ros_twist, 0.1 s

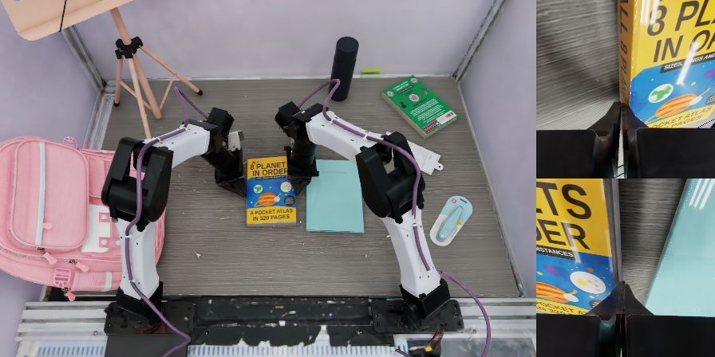R 326 -45 33, -3 11 -99, 1 -99 -11, 0. L 327 98 24, 0 -42 -91, 2 -91 42, 0. Camera -170 11 967, 49 2 -87, 0 -100 -2

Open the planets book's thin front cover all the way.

right_twist: {linear: {x: -0.003, y: 0.038, z: 0.107}, angular: {x: 0.04, y: 0.01, z: -0.01}}
right_gripper: {position: 0.000}
left_twist: {linear: {x: 0.002, y: 0.015, z: 0.003}, angular: {x: 0.00, y: 0.00, z: 0.00}}
left_gripper: {position: 0.000}
